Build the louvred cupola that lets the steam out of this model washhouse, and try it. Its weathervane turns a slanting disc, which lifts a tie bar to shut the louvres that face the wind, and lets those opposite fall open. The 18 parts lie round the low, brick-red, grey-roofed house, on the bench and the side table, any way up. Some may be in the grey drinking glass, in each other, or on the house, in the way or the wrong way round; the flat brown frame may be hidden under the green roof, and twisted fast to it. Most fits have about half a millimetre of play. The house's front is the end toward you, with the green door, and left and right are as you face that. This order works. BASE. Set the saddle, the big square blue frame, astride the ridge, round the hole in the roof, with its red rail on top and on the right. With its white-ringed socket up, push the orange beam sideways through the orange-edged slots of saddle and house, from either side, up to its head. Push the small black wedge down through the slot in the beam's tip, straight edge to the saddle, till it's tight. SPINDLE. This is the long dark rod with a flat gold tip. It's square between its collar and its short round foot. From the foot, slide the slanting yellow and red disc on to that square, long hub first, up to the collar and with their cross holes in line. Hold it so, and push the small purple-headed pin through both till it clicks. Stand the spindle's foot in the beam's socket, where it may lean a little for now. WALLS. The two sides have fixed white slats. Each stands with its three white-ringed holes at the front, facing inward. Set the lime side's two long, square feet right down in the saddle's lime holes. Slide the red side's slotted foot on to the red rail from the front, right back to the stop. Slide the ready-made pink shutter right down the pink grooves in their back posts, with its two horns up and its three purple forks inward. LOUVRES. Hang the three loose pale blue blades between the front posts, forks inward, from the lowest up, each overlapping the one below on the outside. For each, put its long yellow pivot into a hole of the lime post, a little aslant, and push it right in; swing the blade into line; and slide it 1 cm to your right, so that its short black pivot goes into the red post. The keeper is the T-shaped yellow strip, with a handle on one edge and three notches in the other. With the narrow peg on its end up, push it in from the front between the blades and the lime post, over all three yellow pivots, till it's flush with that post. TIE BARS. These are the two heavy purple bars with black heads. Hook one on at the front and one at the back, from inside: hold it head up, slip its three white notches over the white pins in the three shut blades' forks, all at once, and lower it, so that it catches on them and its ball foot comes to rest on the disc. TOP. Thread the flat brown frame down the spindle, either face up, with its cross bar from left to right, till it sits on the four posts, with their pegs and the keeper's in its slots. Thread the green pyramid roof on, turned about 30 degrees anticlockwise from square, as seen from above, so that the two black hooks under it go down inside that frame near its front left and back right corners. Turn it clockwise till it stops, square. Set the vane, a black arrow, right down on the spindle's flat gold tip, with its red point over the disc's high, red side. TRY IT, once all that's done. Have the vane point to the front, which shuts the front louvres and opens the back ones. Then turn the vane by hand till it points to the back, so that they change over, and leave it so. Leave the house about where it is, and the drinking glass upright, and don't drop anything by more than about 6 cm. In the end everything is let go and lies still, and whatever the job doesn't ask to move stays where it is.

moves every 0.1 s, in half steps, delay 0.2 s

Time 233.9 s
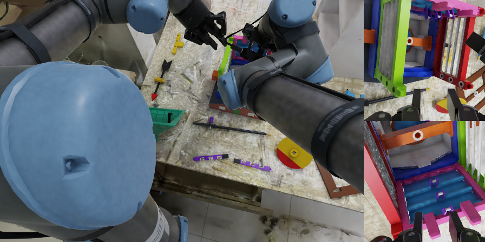C565 R547654380499589545417474549027 L516641374552585493583448480027

R491492473495514519500 L497500485522540505500
R490492474494514521500 L497500485522540505500
R492492475494514521500 L497500485520540503500
R491492473494514521500 L497500485519540505500
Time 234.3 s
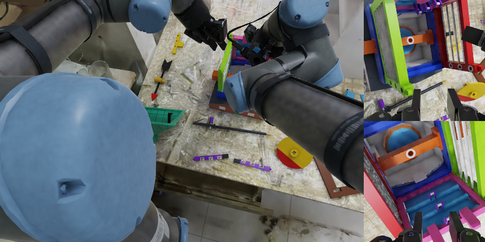C565 R545653375491590542425466557027 L516641371547588493576455453027

R490490474492514519500 L497502485519540505500
R490490474492514519500 L497502485519540505500
R490490474492514519500 L497502485519540505500
R491492473492514519500 L497502485519540505500
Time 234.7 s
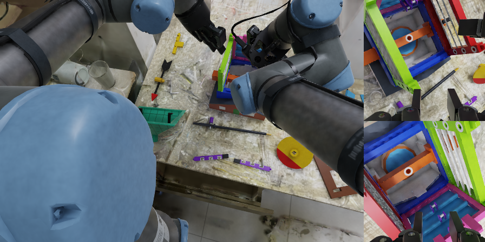C565 R543652370483591539436460565027 L515641369543590492562465430027

R491492473492514519500 L497502485516540505500
R491494473492514519500 L496502486517540504500
R492494475492514519500 L497504485516542505500
R492494475492514519500 L496504486517542504500
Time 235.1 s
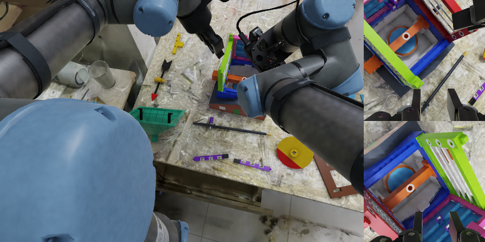C565 R541651365475590536447456573027 L514642367538592492542475413027

R492496475491514518500 L498508486516542505500
R491496473489514520500 L497508485515542504500
R490500474489514520500 L498510486515542504500
R491502473489514520500 L496510486515542504500
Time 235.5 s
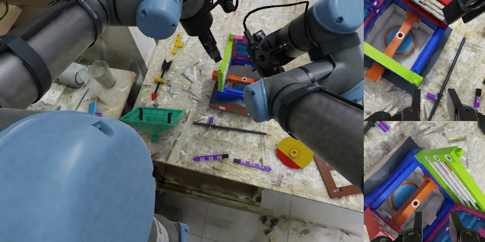C565 R539651361467589533459455580027 L513643364533594493518486403027

R490506474491512518500 L497514485513542506500
R490506474489512517500 L497516485513542506500
R490510474489512517500 L497518488513542506500
R492514475489514517500 L497520488512540504500
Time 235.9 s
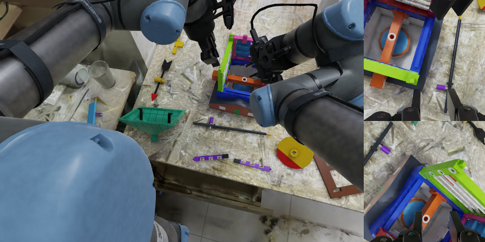C565 R537652356459586530471457585027 L512645362528596493492495400027

R495510483493510512500 L499512492508528503500
R494514485493508512500 L497514490508526503500
R492516484490508513500 L497518490508530503500
R495516483491508511500 L497518490508528503500
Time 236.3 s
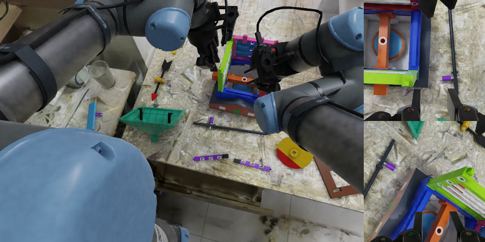C565 R536654352454584528481460589027 L512647360525597493472501404027

R494516485493508509500 L499518492506526502505
R495520483494508511500 L499522489506526502505
R494522482491508511500 L499522489508528503505
R495522483491508511500 L497524490508526503500
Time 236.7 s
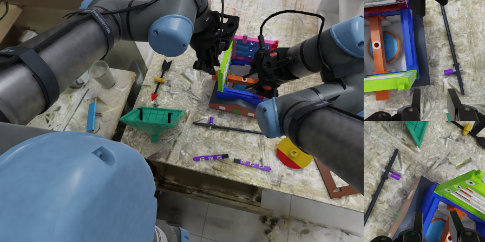C565 R535658349449582526488464592027 L511651359522597494455505411031

R494524485491508511500 L499524492506526502500
R495528483491508511500 L499526492505528504500
R496520489494504508500 L501520493503520502500
R496520489494504508500 L498520493503518502500
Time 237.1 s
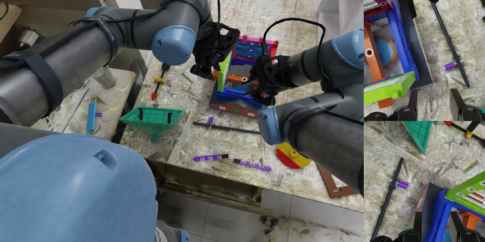C565 R533662346445580524495468595027 L511655357519598495440507420032

R496522489494506508500 L499522492503520502500
R497528485493508509500 L499526492505524504500
R497524488494506508500 L501524493505520504500
R496524489494504508500 L498524493503520502500
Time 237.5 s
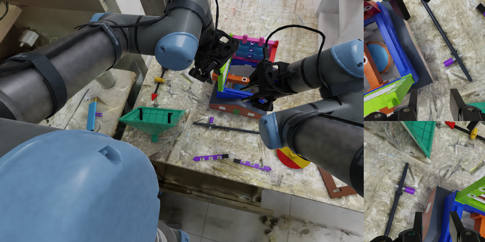C565 R532666343441578523500472596027 L510658356516599495430508429032

R496526489494504508500 L498526493503520502500
R496530489494506508500 L499528492503522502500
R497530488492506507500 L499528492503520502500
R498520493495504503500 L499520494502514501500
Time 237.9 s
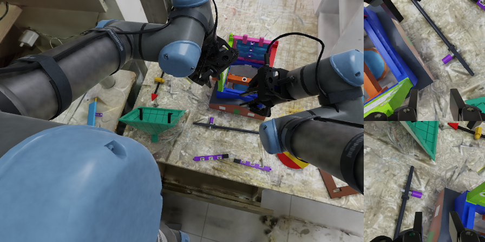C565 R532671341438576521504476597027 L510662355514599496422509438032

R498520493496504505500 L499520494502514501500
R496524492495504506500 L501524493503518502500
R497532488494504508500 L499530492503522502500
R497530488494504508500 L499530492503522502500
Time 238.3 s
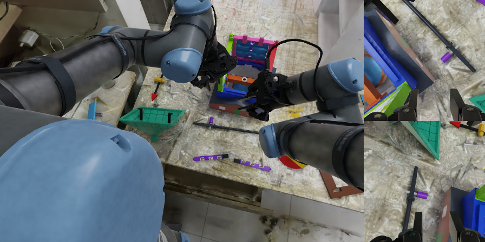C565 R531676340436574520508480598027 L510666354513599496416509447032

R499522492496504505500 L499522494500514503500
R498522493495504503500 L499524494502514504500
R498524493495504503500 L499528494502516504500
R495530491495504506500 L499532492503520502500
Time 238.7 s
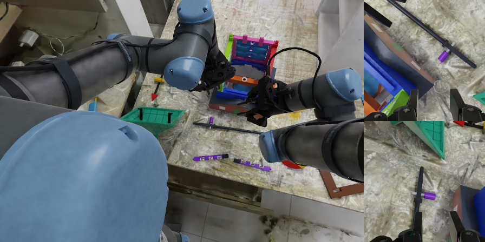C565 R530680338434573519511483598027 L509670353511599497410508456032

R496530492495504506500 L499532492502520501500
R498526493496502505500 L499526494502516501500
R498526493496502505500 L499528494500516503500
R498526493496502505500 L499532492502518504500
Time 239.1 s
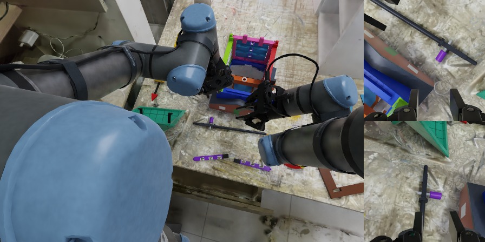C565 R530686336432571518513487598027 L509675352509600497406508468032

R499530492493504505500 L499536492502520504500
R499528492493504505500 L499536492503520502500
R498524493496504505500 L499530494502516501500
R498524493496502505500 L498530493502516501500
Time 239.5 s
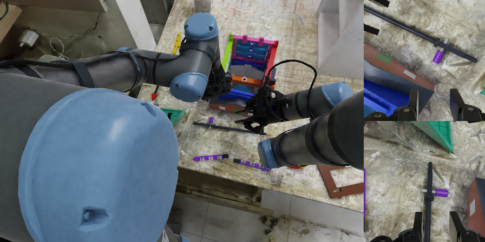C565 R529691335430569517515491598027 L509681351507600498402506479032

R499524494 L499532494500516503500
R498526496496502505500 L499536492500516503500
R497524498 L501536493500516503500
R498524496496504505500 L498534493500516503500
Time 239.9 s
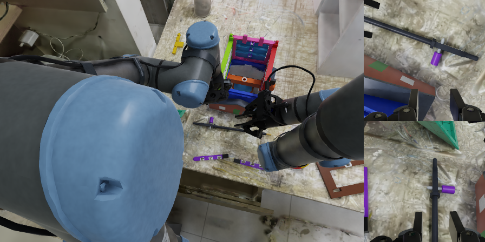C565 R529695334429568517516493598027 L508686351505600499401505489032

R500518497 L499530494500514503500
R500516497 L499530494500512503500
R498514499499502502500 L501530493502512501500
R498514499 L499532494502514501500
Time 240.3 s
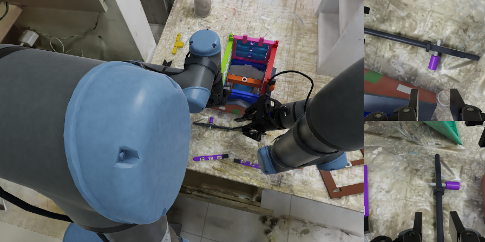C565 R528699333428567517518495598027 L508691350504600499400504497032

R498512499498502503500 L499528494502512501500
R498510499 L499526494500510503500
R498510499 L499524494499510502500
R500508500 L499524494499510502500
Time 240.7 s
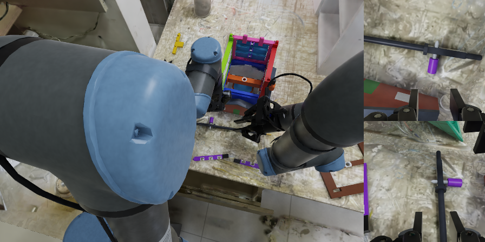C565 R528702332427566516519497598027 L508696349503600500400503505032

R500508500499500502500 L499522494499508502500
R499508502 L499518494502506501500
R499506502 L501512496
R500506500 L501512496500504500500
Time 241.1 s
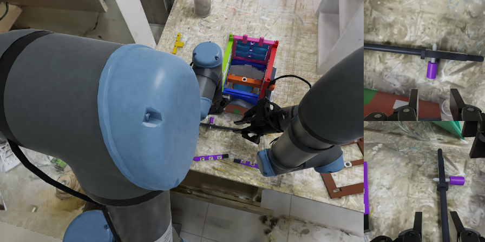C565 R528703332426566516519498598027 L508699349502600500400502510032

R500504500499502502500 L500512497499504502500
R498506499 L500514497499506502500
R498506499 L501512498
R500506500 L501512498500504500500
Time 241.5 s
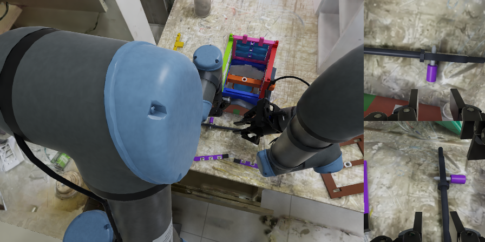C565 R528704332426565516520499598027 L507701348501600500401501512032

R500506500 L501510498500504500500
R499504502 L500510497
R499504502 L500510497500504500500
R499504502499500502500 L500508497
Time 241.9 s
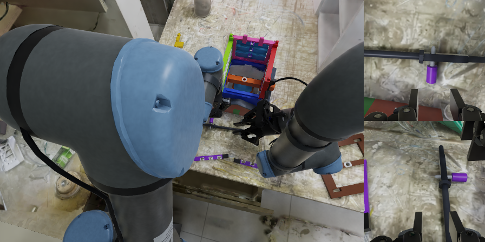C565 R528706331426565516520499598027 L507703348501600500401501514032

L500508497499504502500
R500504500 L500508497
L500510497
R500504500 L501508498500502500500
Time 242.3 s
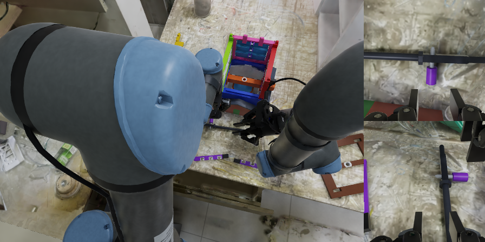C565 R528706331426565515520500598027 L507704348501600500401501516032

L501508498
R500504500 L501508496500504500500
L501508496
R500504500499502502500 L501508496500504500500
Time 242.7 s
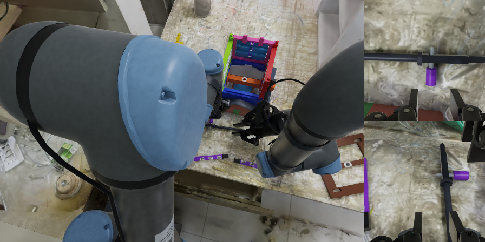C565 R528707331426565515520500598027 L507705348501600500401501517032

R499502502 L500508497
L500506497
L500504497
L500504497
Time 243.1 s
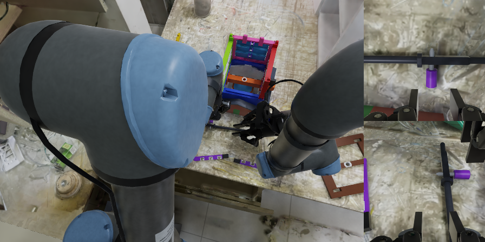C565 R527707331425565516521501598027 L507706348501600500402501519032

L500504497
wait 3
L501508498
L501516498
L501522498
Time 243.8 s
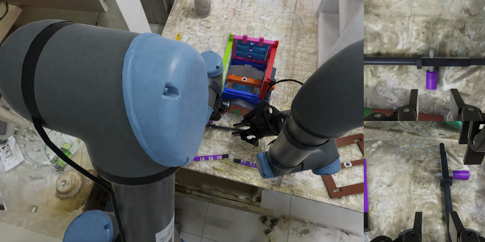C565 R527707331425565516521500598027 L507706348501600500402501519032

L500522500500502500500
L500520500
L500518500
L500518500
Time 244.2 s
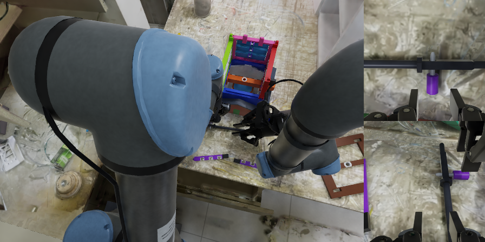C565 R527707331425565516521500598027 L507710348501600500402501520032

L500512500
L500510500
L500510500
L500512500
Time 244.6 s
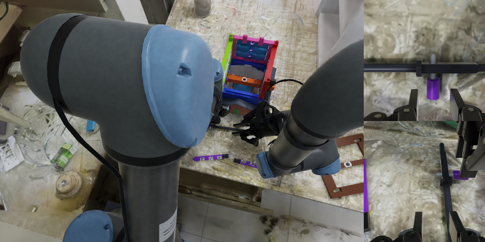C565 R527707331425565516521500598027 L507713348501600500402501520032

L500512500
L500510500
L500510500
L500508500
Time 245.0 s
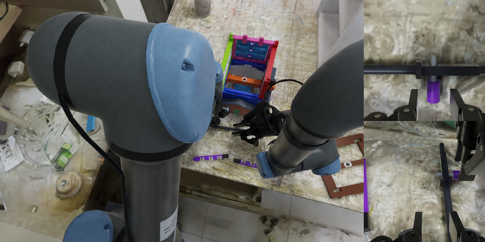C565 R527707331425565516521500598027 L507715348501600500402501520032

L500508500
L500506500
L500506500
L502506501
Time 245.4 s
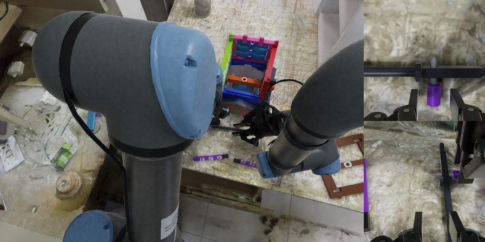C565 R527707331425565516521500598027 L507716348501600500402501520032

L502506501
L502504501
L502504501
L502504501
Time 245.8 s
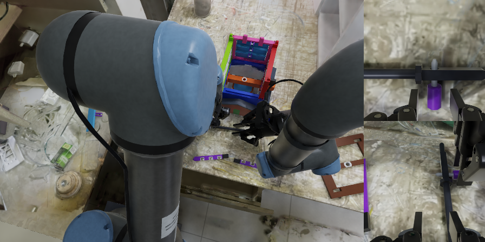C565 R527707331425565516521500598027 L507717347501600500402501520032

L500506500
L500504503
L500506503
hold
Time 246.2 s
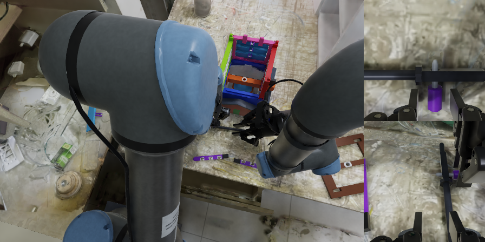C565 R527707331425565516521500598027 L507718347501600500402501520032

hold
hold
L500500500502500501490
L500500500500500500490
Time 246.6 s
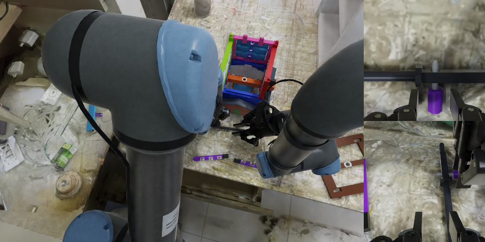C565 R527707331425565516521500598027 L507719348501600500402501520032

L500500500500500500468
L500500500500500500476
L500500500500500500478
L500500500500500500486
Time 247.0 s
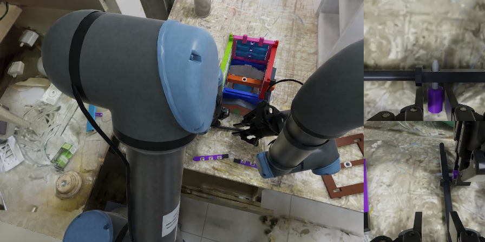C565 R527707331425565516521500598027 L507719348501600500402501520013

L501500498500500500486
L500500500500500500486
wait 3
L498494496
L497486490
L497482490
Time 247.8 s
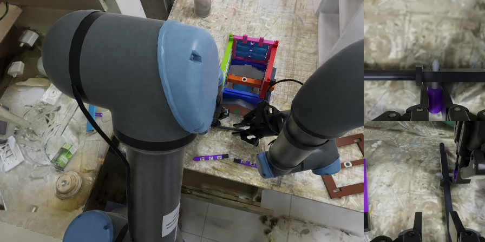C565 R527707331425565516521500598027 L507719347501600500402500520013

L499486492
L499492494
L501496493
L499496494
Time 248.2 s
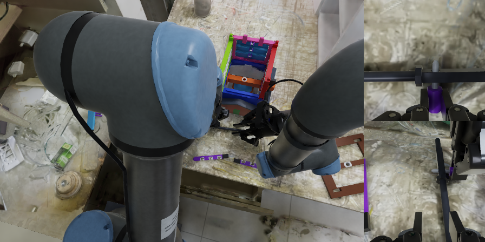C565 R527707331425565516521500598027 L507717346500600500402500520013

L499496494
L500494497
L501494498
L501494498
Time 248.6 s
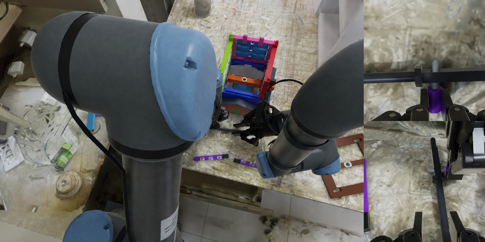C565 R527707331425565516521500598027 L507717344500600500402500520013

L501496496
L501496496
L501496496
L500494497
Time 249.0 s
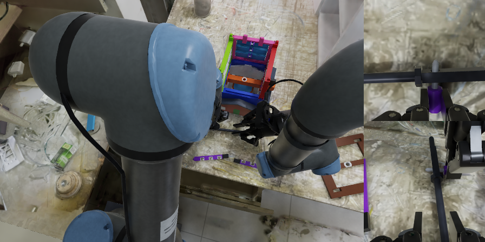C565 R527707331425565516521500598027 L506716343500600500402500520013

L500494497
L500494497
L501496496
L500496497
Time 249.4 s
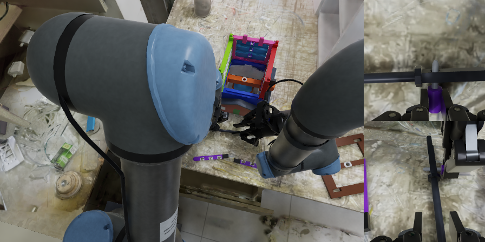C565 R527707331425565516521500598027 L506716343500600500402500520013

hold
hold
hold
hold
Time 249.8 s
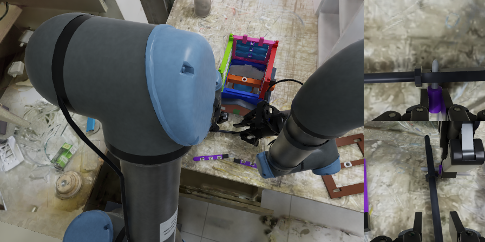C565 R527708331425565516521501598027 L506715342501600500402501520013

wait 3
R494506501
R489512501
R482514503498500499500
R482514503
R482514503497498500500
R485514503
R483512502497500500500
